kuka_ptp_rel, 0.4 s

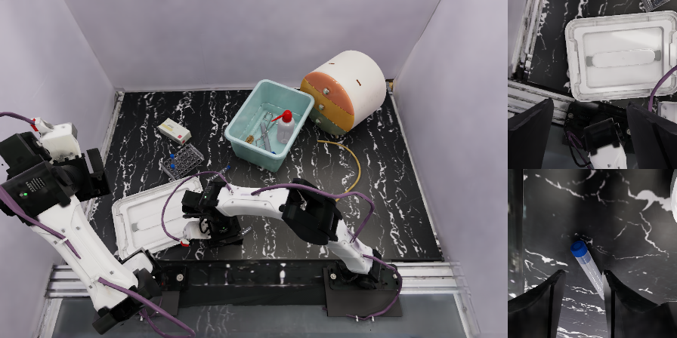R joints 72 128 100 -64 -10 -37, 118 68 24, -17 1 -98, 93 32 -16, 36. L joints 38 58 95 -91 14 17, 140 378 327, 61 18 -77, 28 -96 0, 67. Camera -179 -1 949, 50 1 -86, 0 -100 -1

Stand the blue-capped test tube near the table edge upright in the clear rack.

R: PTP_REL {A1 0.10, A2 0.00, A3 0.10, A4 -0.02, A5 0.00, A6 0.07}
R: GRIP(35.9)
L: GRIP(67.8)
